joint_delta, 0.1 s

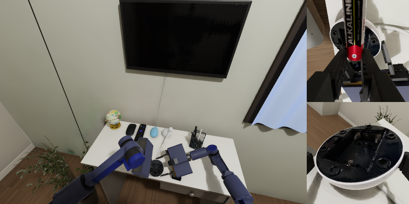R joints -70 90 89 -53 69 90 -137, 459 -56 46, -12 93 -35, 85 27 44, 80. L joints 52 104 -37 -79 -20 88 -137, 438 -3 107, 25 -30 -92, 94 -17 31, 13. Base. Camera 40 -3 783, 80 -2 -60, -2 -100 1

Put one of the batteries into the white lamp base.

R500500500500500500500486 L544503551507537426505487 B500500500
